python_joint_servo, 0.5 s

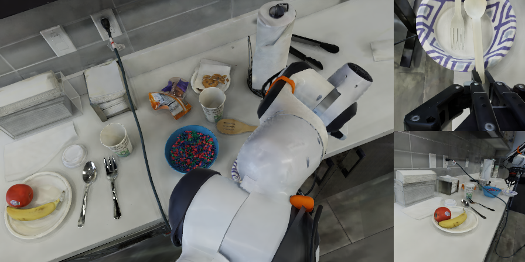R joints -40 35 -8 -91 20 102 24, 454 -378 62, -8 46 -89, 99 17 0, 10. Camera 95 -143 954, 50 0 -87, -21 -97 -12
arm.servo_j([-0.696, 0.618, -0.135, -1.582, 0.357, 1.778, 0.418])
arm.gripper.move(0.010)

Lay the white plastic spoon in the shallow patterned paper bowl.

arm.servo_j([-0.696, 0.639, -0.134, -1.568, 0.356, 1.782, 0.411])
arm.gripper.move(0.036)
